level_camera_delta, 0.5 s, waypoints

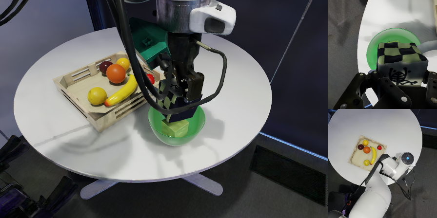R 34 294 343, 1 100 1, -45 0 89, 73. Camera 444, 1 70 71, 100 -1 0

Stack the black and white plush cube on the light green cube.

R500500499499500501460
